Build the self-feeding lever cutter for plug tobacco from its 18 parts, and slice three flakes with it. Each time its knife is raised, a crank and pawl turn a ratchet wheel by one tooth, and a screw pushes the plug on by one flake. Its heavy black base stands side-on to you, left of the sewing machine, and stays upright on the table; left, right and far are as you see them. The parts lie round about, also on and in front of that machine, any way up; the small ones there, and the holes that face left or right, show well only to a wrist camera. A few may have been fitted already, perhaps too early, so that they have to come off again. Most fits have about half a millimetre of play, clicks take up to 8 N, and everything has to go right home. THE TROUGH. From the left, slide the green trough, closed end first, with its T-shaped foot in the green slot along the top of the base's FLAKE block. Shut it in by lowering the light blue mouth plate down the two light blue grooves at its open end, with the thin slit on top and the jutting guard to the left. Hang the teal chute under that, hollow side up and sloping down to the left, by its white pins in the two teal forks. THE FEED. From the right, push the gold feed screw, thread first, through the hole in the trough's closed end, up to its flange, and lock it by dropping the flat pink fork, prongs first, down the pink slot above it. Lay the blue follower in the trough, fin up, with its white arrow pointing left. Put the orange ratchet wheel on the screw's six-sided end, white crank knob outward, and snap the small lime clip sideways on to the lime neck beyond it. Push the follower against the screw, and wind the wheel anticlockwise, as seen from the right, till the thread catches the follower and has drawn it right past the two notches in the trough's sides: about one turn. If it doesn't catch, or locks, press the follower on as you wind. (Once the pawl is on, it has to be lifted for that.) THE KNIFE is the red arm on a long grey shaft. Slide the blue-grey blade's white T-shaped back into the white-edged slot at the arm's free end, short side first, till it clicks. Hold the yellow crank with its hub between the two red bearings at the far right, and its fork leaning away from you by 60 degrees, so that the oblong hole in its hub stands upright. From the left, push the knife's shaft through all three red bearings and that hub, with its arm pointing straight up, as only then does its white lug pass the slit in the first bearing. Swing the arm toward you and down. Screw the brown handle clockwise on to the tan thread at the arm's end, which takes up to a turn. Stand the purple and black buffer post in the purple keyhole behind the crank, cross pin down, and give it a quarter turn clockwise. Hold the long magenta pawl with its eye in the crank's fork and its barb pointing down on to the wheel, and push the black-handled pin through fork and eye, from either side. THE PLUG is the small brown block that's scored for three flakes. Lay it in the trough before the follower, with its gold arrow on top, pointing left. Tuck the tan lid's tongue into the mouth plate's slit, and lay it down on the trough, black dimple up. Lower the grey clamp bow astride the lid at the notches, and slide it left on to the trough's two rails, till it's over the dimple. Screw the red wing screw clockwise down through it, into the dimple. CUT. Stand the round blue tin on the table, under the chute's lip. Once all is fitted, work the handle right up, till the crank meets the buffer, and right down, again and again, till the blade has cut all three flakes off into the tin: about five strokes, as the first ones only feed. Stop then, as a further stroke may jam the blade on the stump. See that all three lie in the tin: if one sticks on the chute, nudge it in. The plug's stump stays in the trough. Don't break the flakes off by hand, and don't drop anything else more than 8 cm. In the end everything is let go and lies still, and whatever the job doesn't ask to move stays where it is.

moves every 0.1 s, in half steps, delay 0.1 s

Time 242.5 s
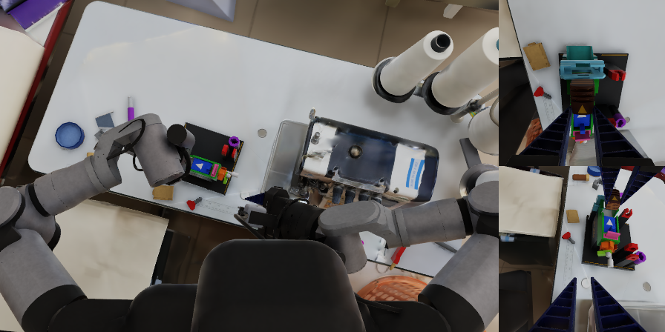C579 R495756278431567528519480596021e600676262 L459759304500599514530487594029e401684261

L503502506
L503498504
L503496504
L503496504
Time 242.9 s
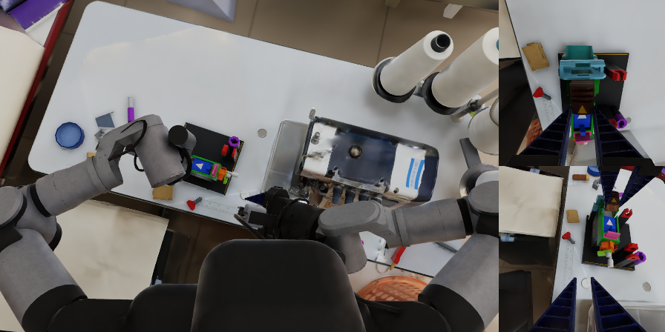C579 R495756278431567528519480596021e600676262 L459760304500599514531486594029e401684261

L503496504
L503496504
L501498504
L501498504
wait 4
L500504500500502500490
L500506500498504500490
L500508498
L501510496
L501512496490500502490
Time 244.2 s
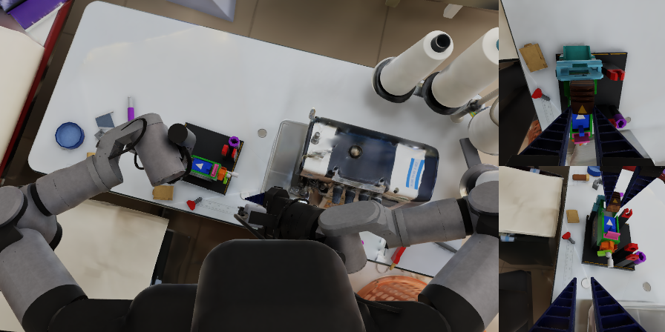C579 R495756278431567528519480596021e600676262 L459760305500599514532486594029e402685262

L499516496483500505490
L498516502483500505490
L500518502483500505490
L498516500489500504490
